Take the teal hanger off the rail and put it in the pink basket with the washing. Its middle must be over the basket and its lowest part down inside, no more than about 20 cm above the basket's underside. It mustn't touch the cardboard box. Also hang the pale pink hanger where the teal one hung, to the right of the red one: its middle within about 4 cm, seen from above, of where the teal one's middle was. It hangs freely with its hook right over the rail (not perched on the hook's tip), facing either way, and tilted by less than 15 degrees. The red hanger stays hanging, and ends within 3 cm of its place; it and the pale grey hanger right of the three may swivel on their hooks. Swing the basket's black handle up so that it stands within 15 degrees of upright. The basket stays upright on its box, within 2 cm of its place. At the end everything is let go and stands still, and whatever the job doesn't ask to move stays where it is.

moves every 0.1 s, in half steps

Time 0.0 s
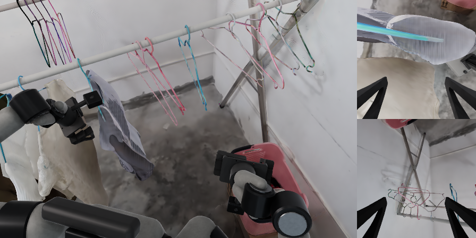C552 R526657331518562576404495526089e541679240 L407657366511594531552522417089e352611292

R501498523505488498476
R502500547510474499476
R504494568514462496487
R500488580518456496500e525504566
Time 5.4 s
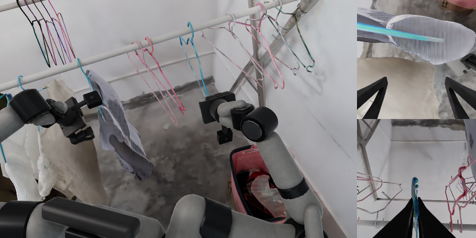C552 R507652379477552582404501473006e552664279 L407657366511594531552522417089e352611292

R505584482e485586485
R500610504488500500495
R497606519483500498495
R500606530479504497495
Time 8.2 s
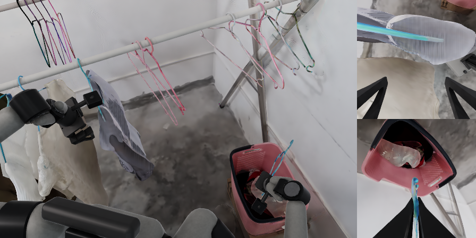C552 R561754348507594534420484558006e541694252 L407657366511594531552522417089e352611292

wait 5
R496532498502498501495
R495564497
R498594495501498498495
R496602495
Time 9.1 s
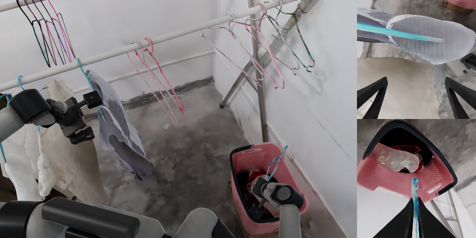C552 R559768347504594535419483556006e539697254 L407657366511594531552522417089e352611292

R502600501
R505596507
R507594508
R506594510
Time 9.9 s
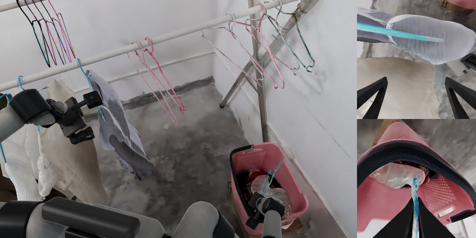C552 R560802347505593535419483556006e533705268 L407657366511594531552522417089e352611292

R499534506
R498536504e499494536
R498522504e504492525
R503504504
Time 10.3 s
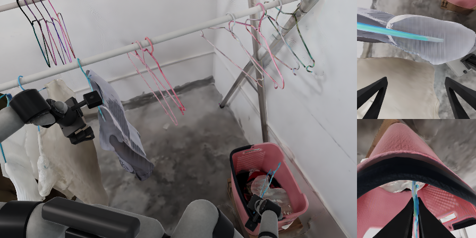C552 R559808347505594535418484555006e532705273 L407657366511594531552522417089e352611292

R503498504
R503498504
R503498504
R503498504
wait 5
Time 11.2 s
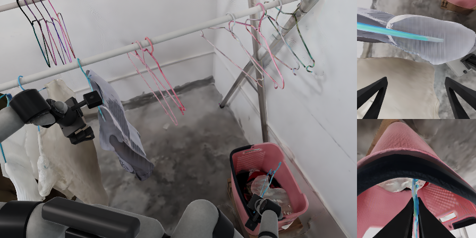C552 R560808347505593535419483556006e532705273 L407657366511594531552522417089e352611292

R500500500500498500525
R500500500500498500525
R498500499500500500520
hold
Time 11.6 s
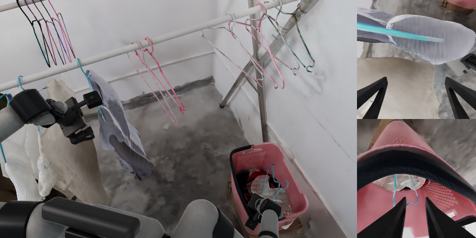C552 R560808348505593536419483555030e532705274 L407657366511594531552522417089e352611292

R500502496
hold
hold
hold
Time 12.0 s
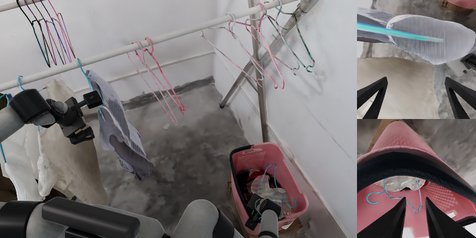C552 R559808347505593536419483555030e533704273 L407657366511594531552522417089e352611292

hold
R500470488
R498442478
R490434465494510499500
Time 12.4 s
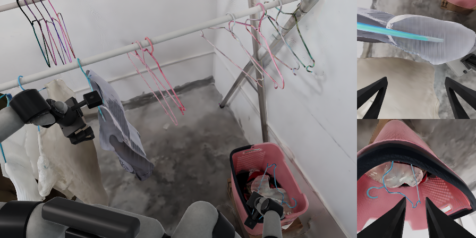C552 R559799347506593537420483557030e535703265 L407657366511594531552522417089e352611292

R479440454489520496500
R451472464487532500500
R440502472484540500500
R436514483483544502500
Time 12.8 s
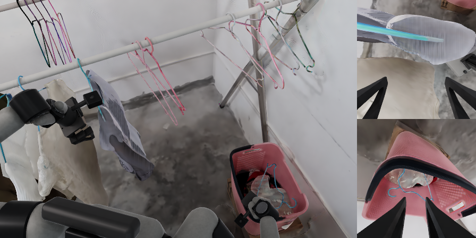C552 R551794341516596524436492576030e534703254 L407657366511594531552522417089e352611292

R433510498487544502500
R440506501488544500500
R440506501488542500500
R445508500490534501500
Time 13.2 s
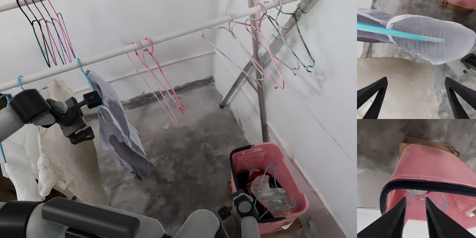C552 R540795340522597509462500592030e525711252 L407657366511594531552522417089e352611292

R456506501492528502500
R480502503497516501500
R493500505
hold
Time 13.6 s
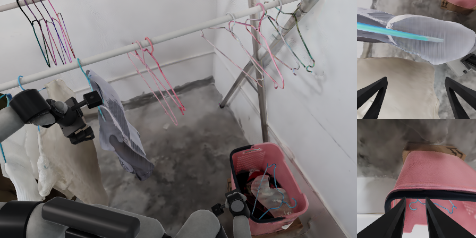C552 R536795340522597505471502596030e521714253 L407657366511594531552522417089e352611292

hold
hold
hold
hold
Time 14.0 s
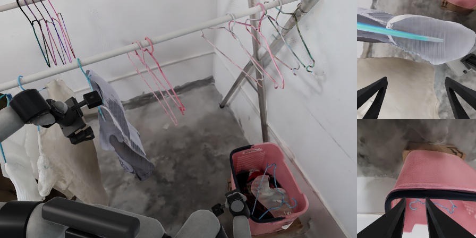C552 R536795340522597505471502596030e520714253 L407657366511594531552522417089e352611292

R496532503500500500471
R496562503500500500471
R496578500499500502484
R497574505
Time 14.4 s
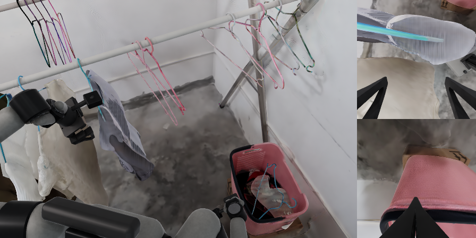C552 R535808339522597504470503595000e518717258 L407657366511594531552522417089e352611292

R510574515
R521578516
R526552514
R522522519
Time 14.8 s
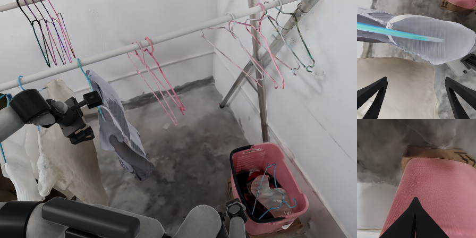C552 R538822340522597504471503596000e515718267 L407657366511594531552522417089e352611292

R519498519
R523488512
R520484504
R523480504
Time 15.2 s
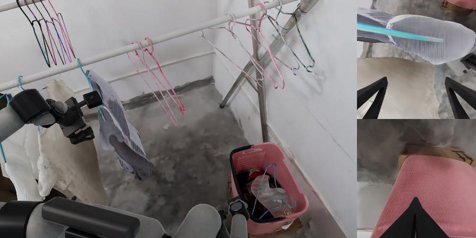C552 R540821342521598505470502595000e516717269 L407657366511594531552522417089e352611292

R525476505
R528474506
R533472507502504492500
R536468506502504488500
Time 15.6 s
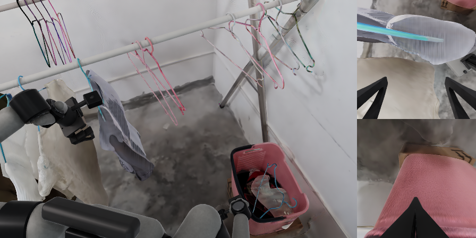C552 R541818342522597505470502595000e517717267 L407657366511594531552522417089e352611292

R536464506504504480500
R537460507505502471500
R536456506506502464500
R532452504508502465500
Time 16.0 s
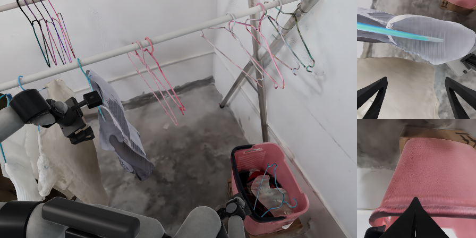C552 R545811343539592508471503596000e516718262 L407657366511594531552522417089e352611292

R537448504508502465500
R539444503507502467500
R542440507505504475500
R544438508503504481500
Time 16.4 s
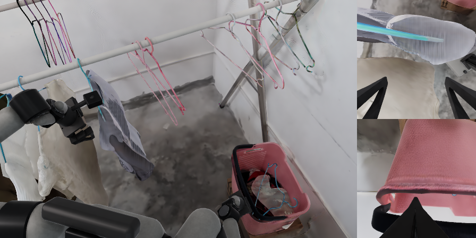C552 R548802344554583511473505596000e516717257 L407657366511594531552522417089e352611292

R554436509503504490500
R563436510504504497500
R568442510501504503500
R556450510499504506500e526484503
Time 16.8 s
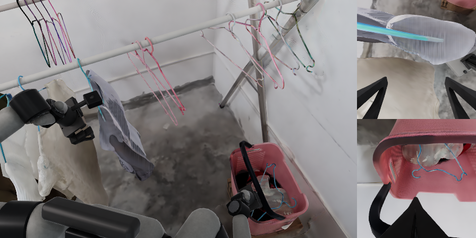C552 R559790346555583512476503597000e522714256 L407657366511594531552522417089e352611292

R553458511499504511500e524486511
R555462512500504513500
R557470513498504512500
R558476511497504510500
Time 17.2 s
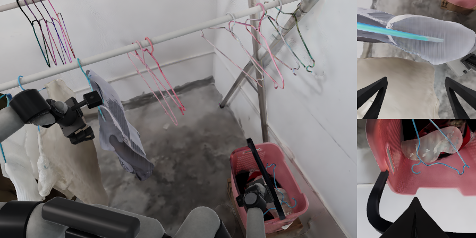C552 R569784348547587510478501598000e526711259 L407657366511594531552522417089e352611292

R546484507498504508500
R538488505500504509500
R527494505500502509500
R525494505
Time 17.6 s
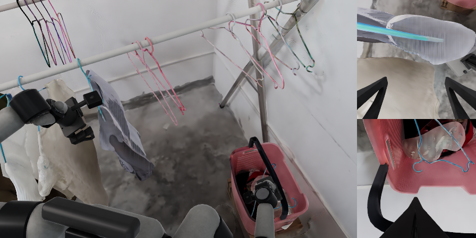C552 R575783349543590508480501598000e529709262 L407657366511594531552522417089e352611292

R501492503
R479490497
R444476490
R425468479
